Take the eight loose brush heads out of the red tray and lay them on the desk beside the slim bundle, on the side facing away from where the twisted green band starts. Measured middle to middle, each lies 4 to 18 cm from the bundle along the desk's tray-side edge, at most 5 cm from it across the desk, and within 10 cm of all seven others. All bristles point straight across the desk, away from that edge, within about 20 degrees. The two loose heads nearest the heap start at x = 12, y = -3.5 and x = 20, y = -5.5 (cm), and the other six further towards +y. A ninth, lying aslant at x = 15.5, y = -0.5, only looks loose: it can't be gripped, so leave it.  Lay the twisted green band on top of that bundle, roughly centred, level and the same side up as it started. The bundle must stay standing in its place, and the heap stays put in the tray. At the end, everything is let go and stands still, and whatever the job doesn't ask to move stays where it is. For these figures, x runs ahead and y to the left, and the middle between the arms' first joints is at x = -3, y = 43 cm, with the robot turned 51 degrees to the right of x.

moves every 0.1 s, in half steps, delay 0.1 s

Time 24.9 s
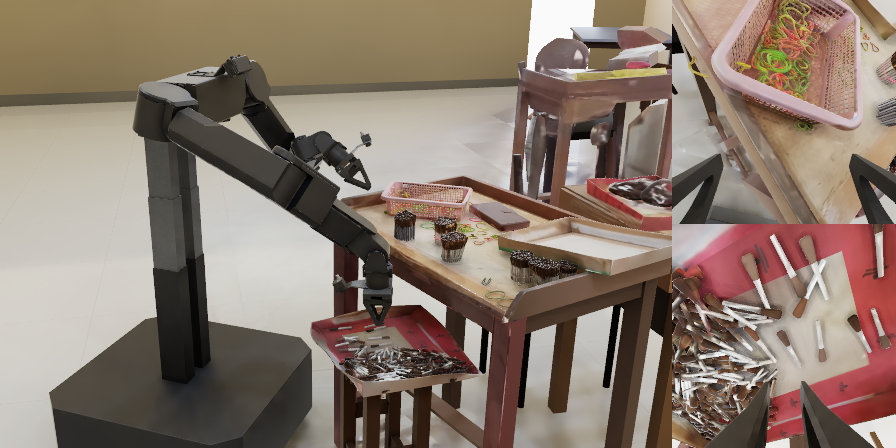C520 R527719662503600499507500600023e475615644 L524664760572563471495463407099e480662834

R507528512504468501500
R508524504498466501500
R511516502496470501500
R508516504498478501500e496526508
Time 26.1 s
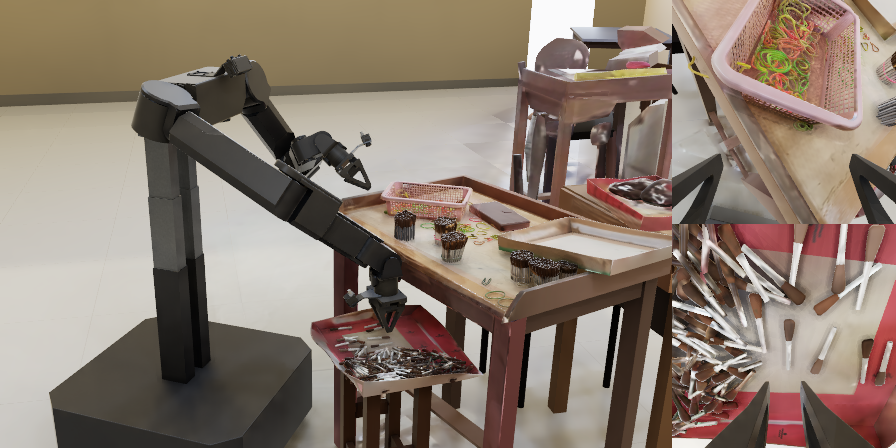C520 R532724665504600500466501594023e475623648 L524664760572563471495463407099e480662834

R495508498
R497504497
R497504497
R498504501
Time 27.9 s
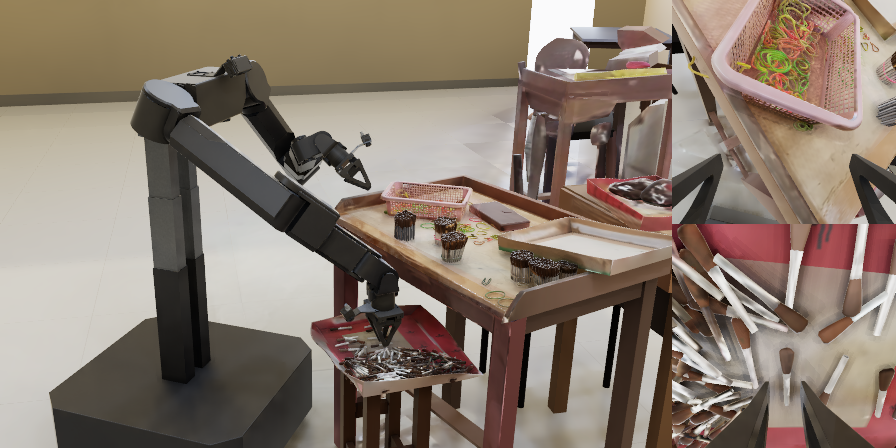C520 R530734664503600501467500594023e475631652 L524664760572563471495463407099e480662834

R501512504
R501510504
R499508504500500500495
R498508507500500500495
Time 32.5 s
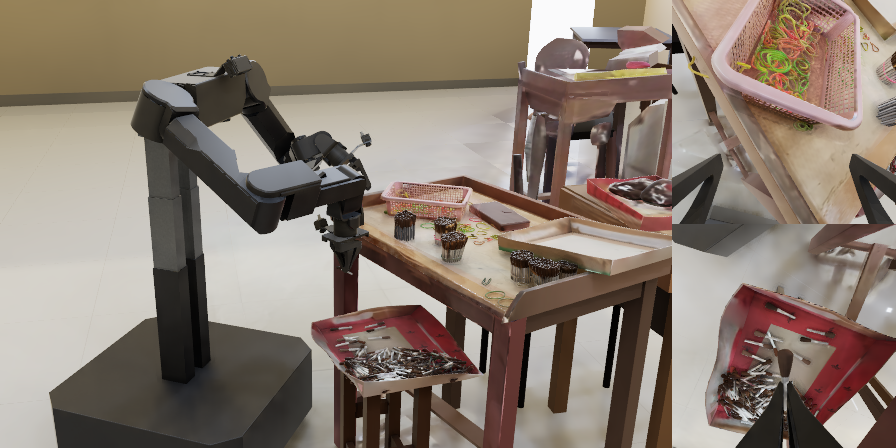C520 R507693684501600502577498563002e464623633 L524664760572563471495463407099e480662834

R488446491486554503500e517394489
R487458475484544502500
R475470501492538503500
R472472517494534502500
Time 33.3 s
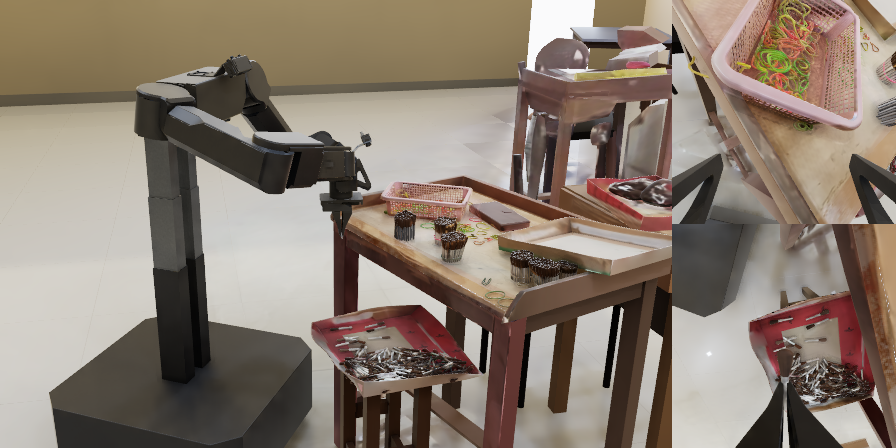C520 R504674694500600499600500503002e468602633 L524664760572563471495463407099e480662834

R520472531493532498500
R522480543498532501500
R529492538498536501500e531474544
R539494537500536500500e533466550
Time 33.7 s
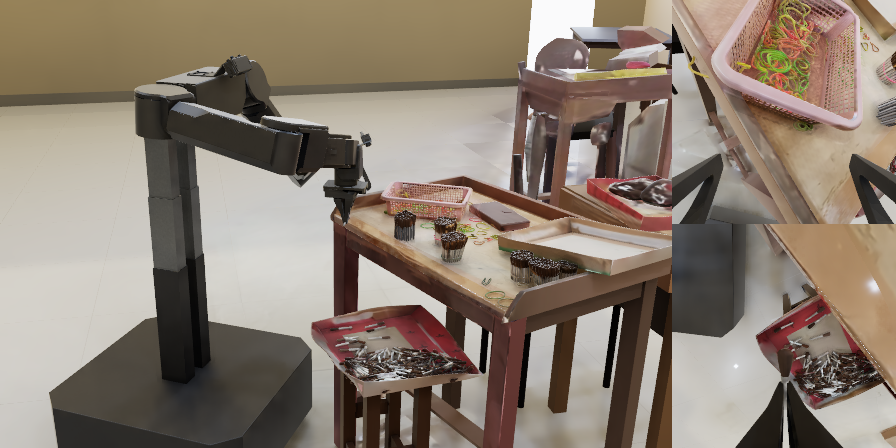C520 R508669702499600499597501476002e472594638 L524664760572563471495463407099e480662834

R551494524493536498500
R555502523496540499500
R551510522498540501500
R551510524500540500500e527490552
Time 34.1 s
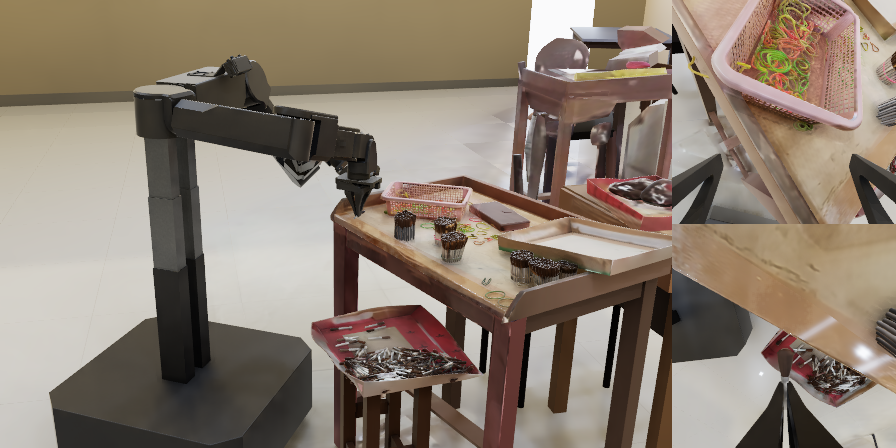C520 R517667708499600498587500451002e478590647 L524664760572563471495463407099e480662834

R546514528501540502500e527490556
R553512517491538499500
R556510520497540499500
R554514521500542500500
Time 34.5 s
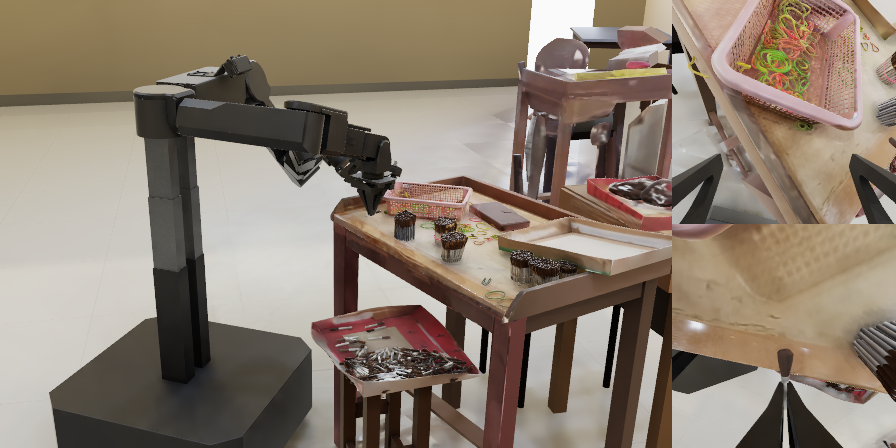C520 R526668715498600499570500429002e483590657 L524664760572563471495463407099e480662834

R546522521501536502500e521512552
R535528521499526503500e519510551
R533526509496520499500
R524526502498512501500
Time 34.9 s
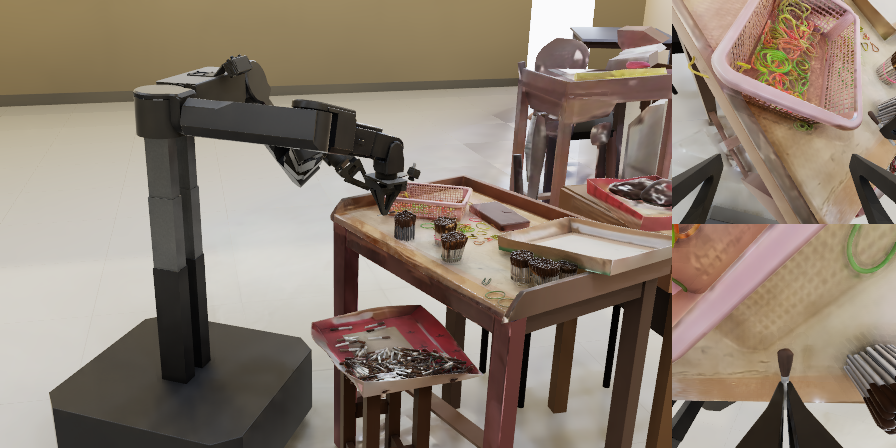C520 R534670720498600499554500416002e487591666 L524664760572563471495463407099e480662834

R511532496499506503500
R505532496
R504528499
R504526499e504504516
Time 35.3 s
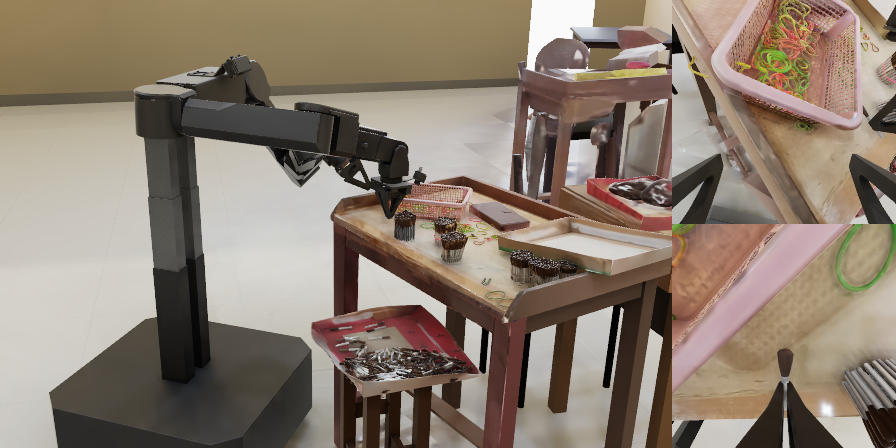C520 R536673720498600500550501413002e488593669 L524664760572563471495463407099e480662834

R503526497e504504516
R501524491
R504518492
R502516493
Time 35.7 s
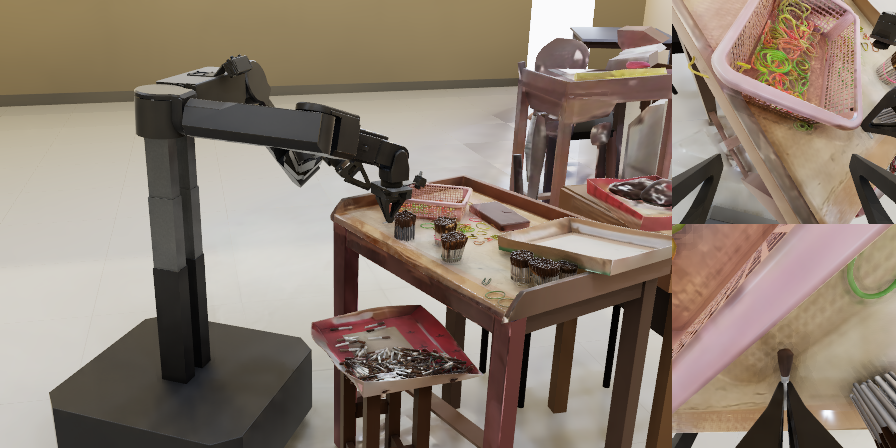C520 R536676721498600500550501413002e488594671 L524664760572563471495463407099e480662834

R500514494
R501514496498500501509
R499514496498500501509
R498514494498502501507
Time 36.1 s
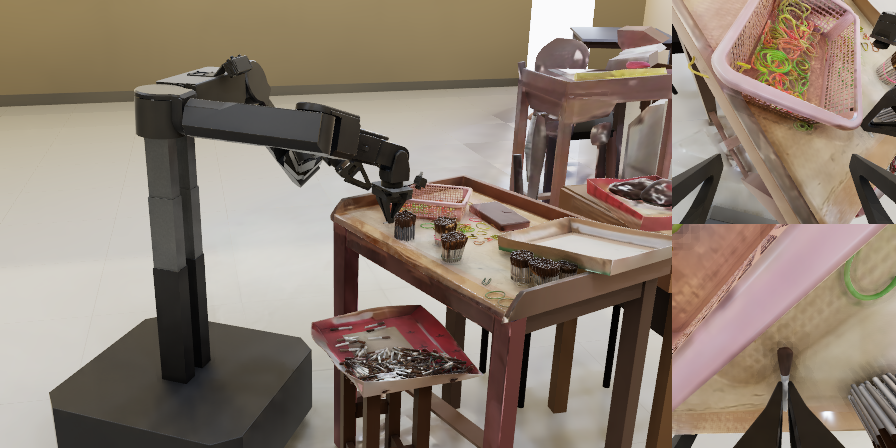C520 R537676721498600500550501413007e488594671 L524664760572563471495463407099e480662834

R499510496
R501506497
hold
hold
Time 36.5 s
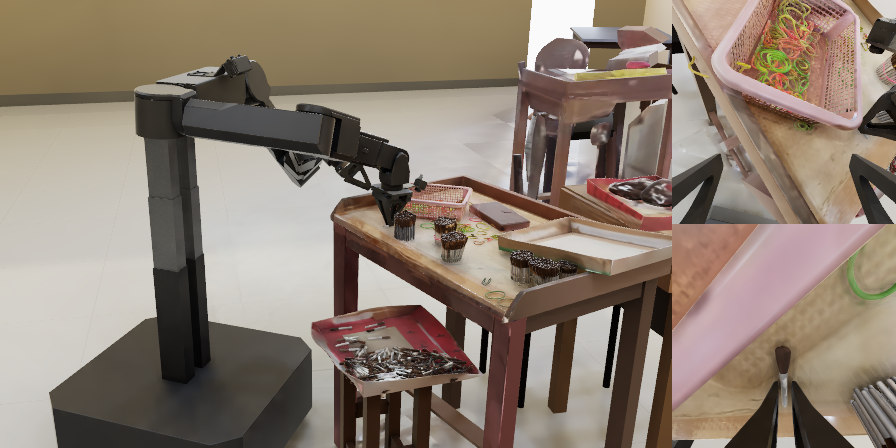C520 R537678720497600499550500413010e488595671 L524664760572563471495463407099e480662834

hold
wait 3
R494478496
R490456491
R471450472503500497500
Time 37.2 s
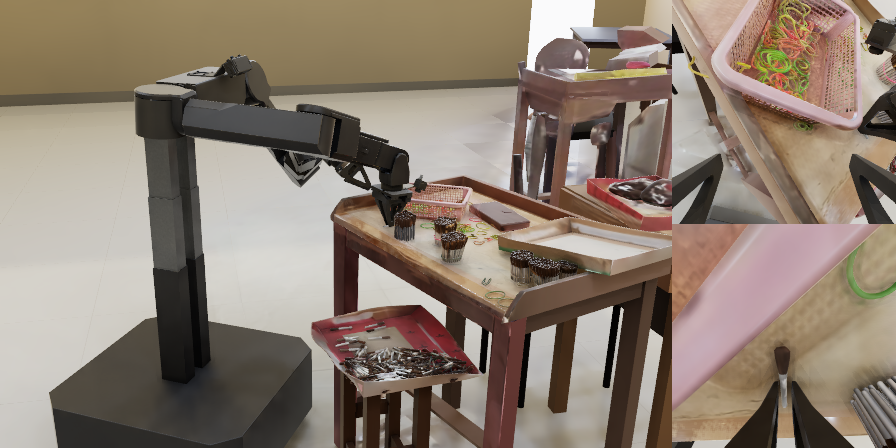C520 R536677721497600498550500413010e488594670 L524664760572563471495463407099e480662834

R463450450504504494500
R462468448503504497500
R457480458503502497510
R450482461505502496510
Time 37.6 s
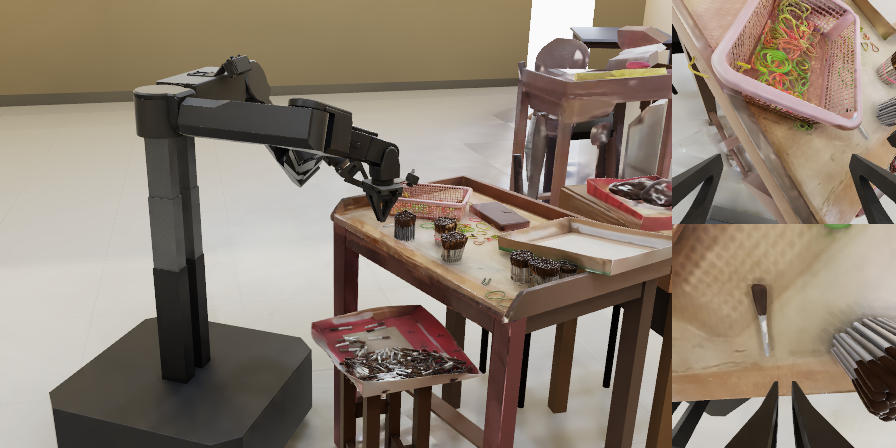C520 R530672713500600499547499412012e484590660 L524664760572563471495463407099e480662834

R440480452505500496506
R444482435503504497500
R445482441503502497500
R442488447503502497500
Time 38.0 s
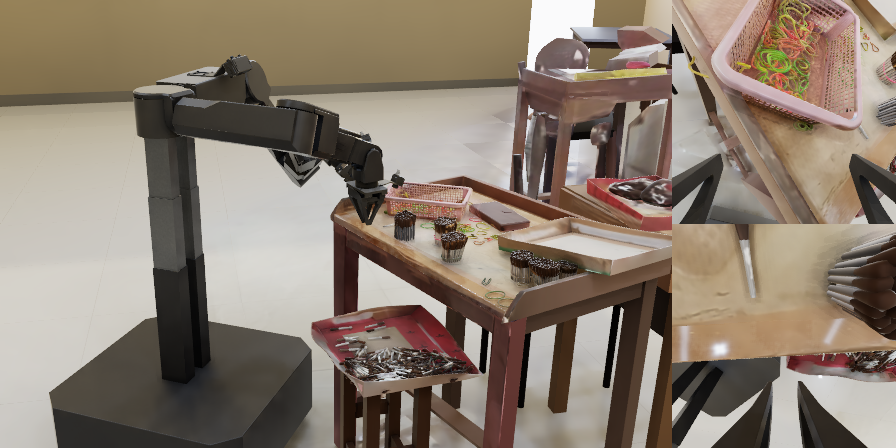C520 R519671704502600502546501411019e478588648 L524664760572563471495463407099e480662834

R460490461
R463496458501500496500e464504449
R461502450500502494500e458510443
R443512442504506499500
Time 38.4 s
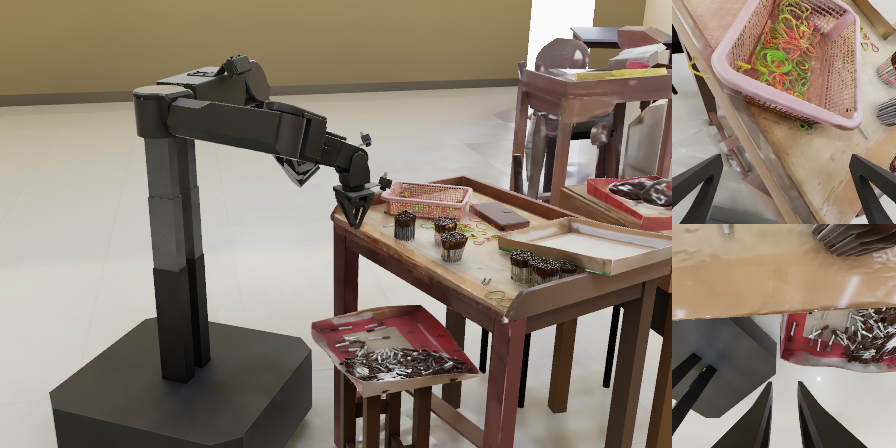C520 R512671696505600502545499411019e473588639 L524664760572563471495463407099e480662834

R460512459
R468524469502502499500
R471540466503502497500
R457556452504504501500
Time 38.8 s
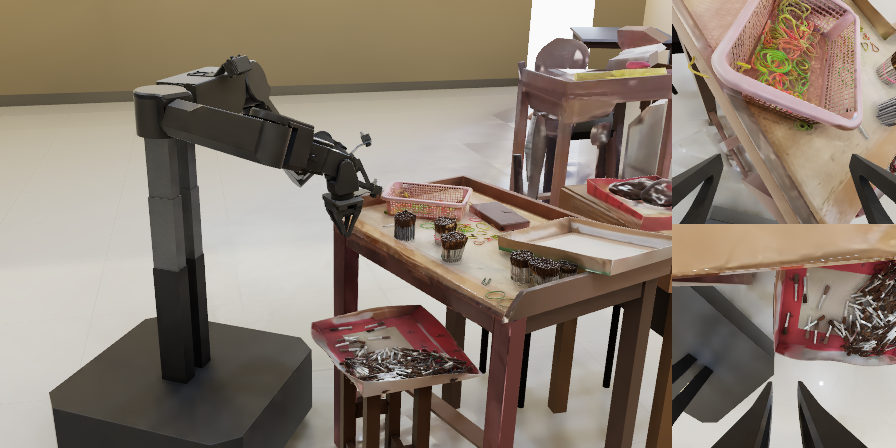C520 R507674689509600503544499410019e466590631 L524664760572563471495463407099e480662834

R468538459
R483538472
R495550481501502496500
R492574471501506497500e479564482
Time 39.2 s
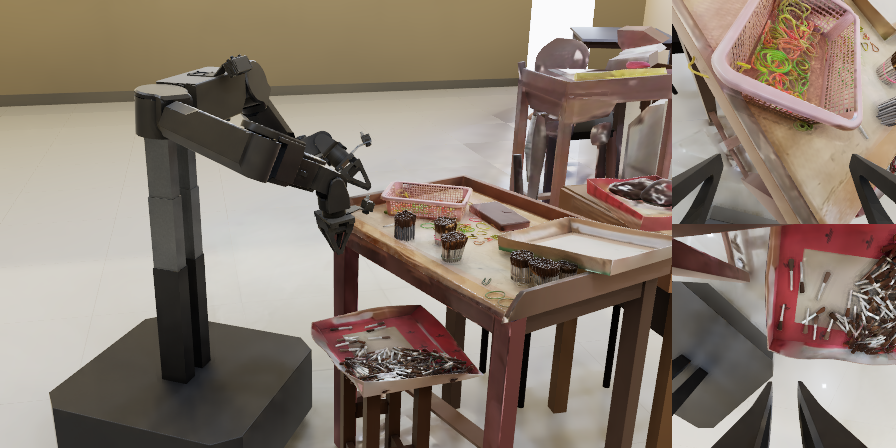C520 R503683683510599505543500409019e462596626 L524664760572563471495463407099e480662834

R489552476501506502500e479552482
R497546474503510501500
R516546475502508495500
R513566472501508496500
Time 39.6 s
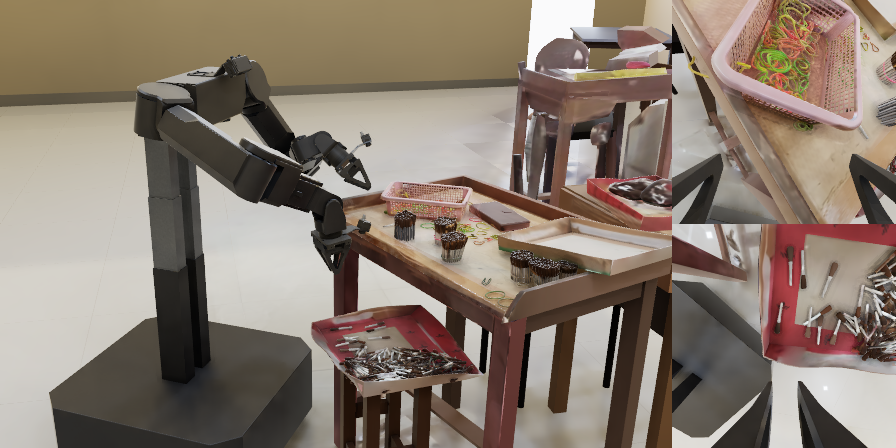C520 R501695681511599506541500409019e460606625 L524664760572563471495463407099e480662834

R503550478500506500500
R503546478500506500500e486540497
R513554476501506496500e484548497
R506570476503510497500
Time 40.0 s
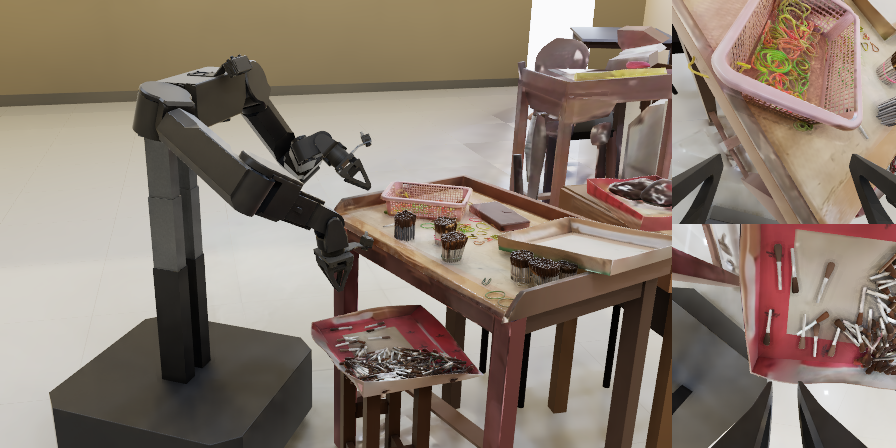C520 R503706678514599506540500408019e459613626 L524664760572563471495463407099e480662834

R507568474501508497500
R514554474501506496500
R515546477499506498500
R509526490
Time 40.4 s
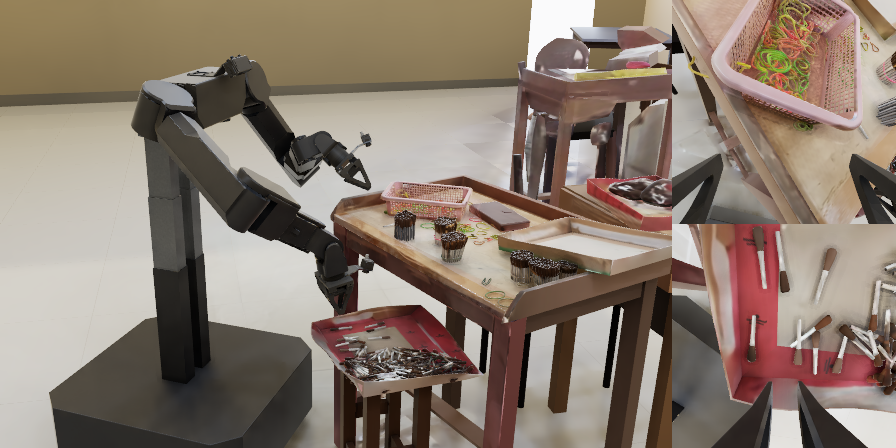C520 R504719674516598507536501407019e458622627 L524664760572563471495463407099e480662834

R511520494
R511518494
R509524490
R507520491
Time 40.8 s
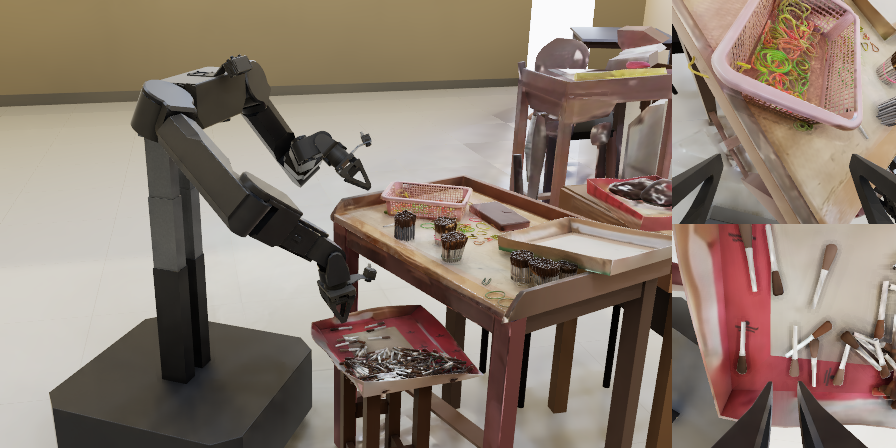C520 R505723673516598507536501407019e458625628 L524664760572563471495463407099e480662834

R508514493
R507512495
R507512495
R507514495e494516502
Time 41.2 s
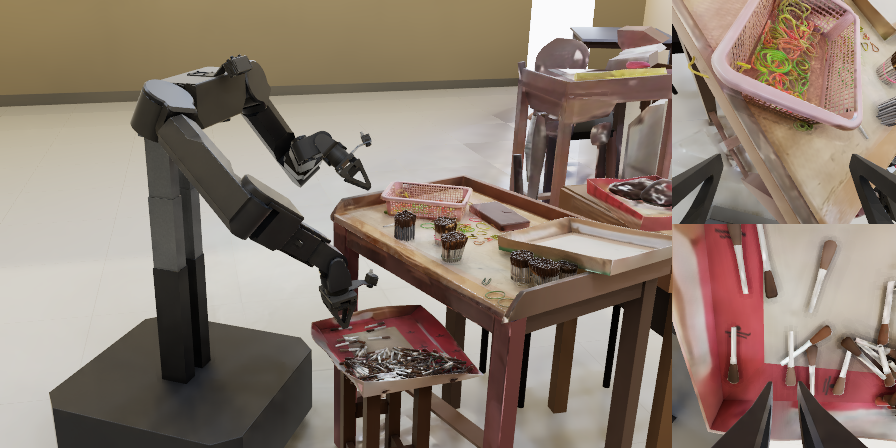C520 R506727672516598507535501406019e459627629 L524664760572563471495463407099e480662834

R506512494e494514502
R505506496
R508498497
R508494499
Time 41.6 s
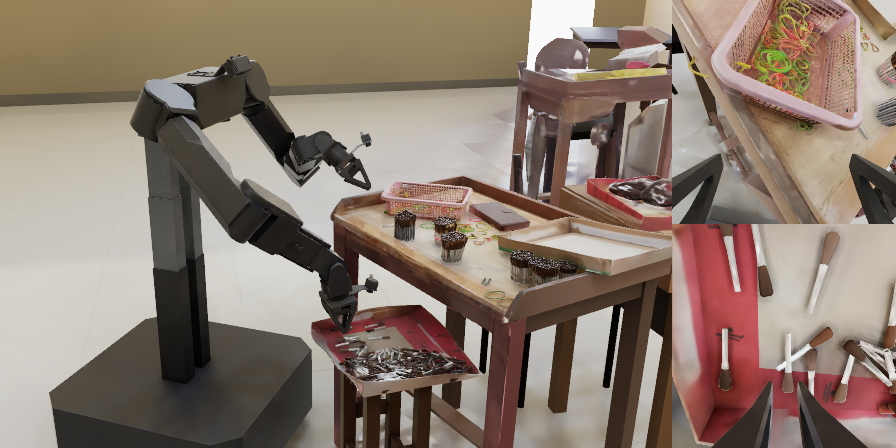C520 R506729672516599506536500407019e458629630 L524664760572563471495463407099e480662834

R506494500
R506494500
R506494500
R506494500
R506496498
R504496499
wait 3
R517510506
R535520515499498498500
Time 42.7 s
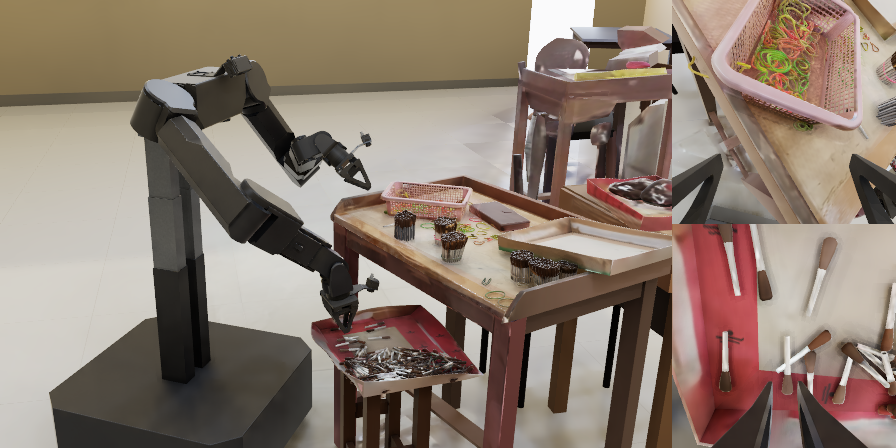C520 R507729672516598507536500407019e459629631 L524664760572563471495463407099e480662834

R530526512
R511528507
R492530495
R491526493
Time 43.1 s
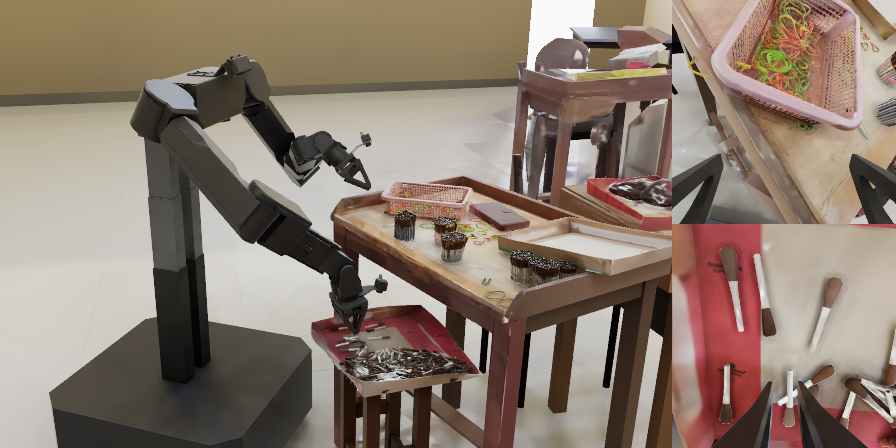C520 R513732674518598507537500407019e462631635 L524664760572563471495463407099e480662834

R494520500
R493516505
R491514505501500502495
R490512502501500502495
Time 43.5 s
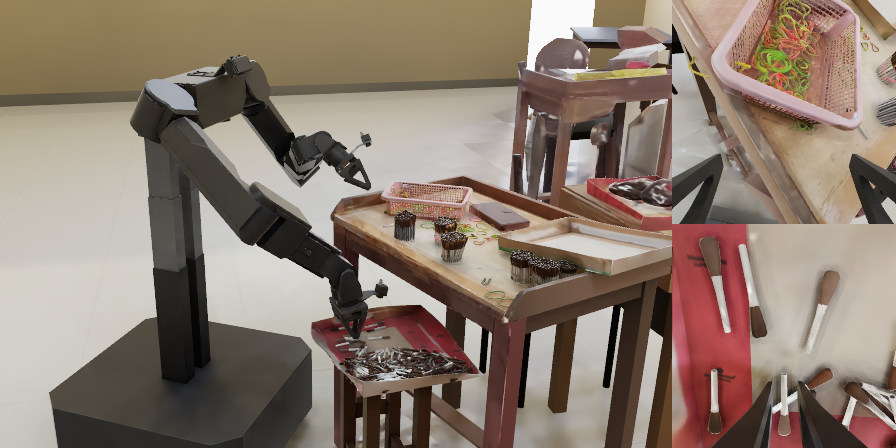C520 R513734673518598506536499407018e462633636 L524664760572563471495463407099e480662834

R492510501501500502492
R492508503501500502493
R492508503499500503495
R492506503501500502495
